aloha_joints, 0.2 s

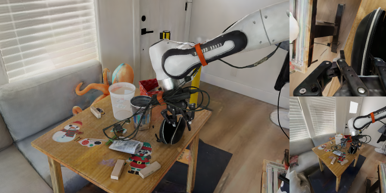R joints -2 0 2 -118 5 96 81, 439 22 41, -40 10 -91, 91 16 -38, 41. Camera 257 794 620, 36 -79 -49, -91 -42 0
[-0.042, 0.004, 0.034, -2.063, 0.091, 1.672, 1.421, 0.46]

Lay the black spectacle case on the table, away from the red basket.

[-0.042, 0.008, 0.034, -2.039, 0.087, 1.653, 1.420, 0.45]
